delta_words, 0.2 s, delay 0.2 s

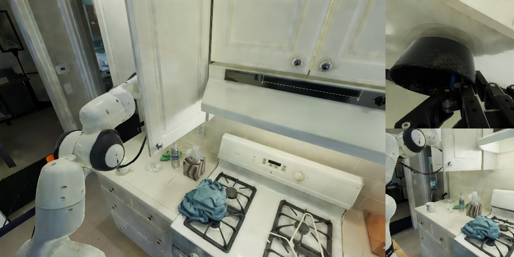R -73 444 1022, 23 78 58, -97 18 15, 9. Camera 956, 0 54 84, 100 0 0

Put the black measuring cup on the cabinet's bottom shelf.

R left 6 down 9 away 18 tipaway 1 ccw 1 tipleft 1 close 8
